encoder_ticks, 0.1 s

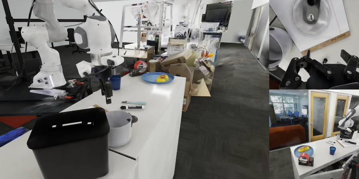R joints -53 21 7 -121 1 142 -69, 400 -418 80, 2 3 -100, -34 94 2, 84. Camera 496 -1098 409, 5 92 -38, 100 -5 0
1440,2292,2124,674,2056,3663,1264,84

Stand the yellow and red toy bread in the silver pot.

1477,2261,2139,634,2042,3679,1298,84
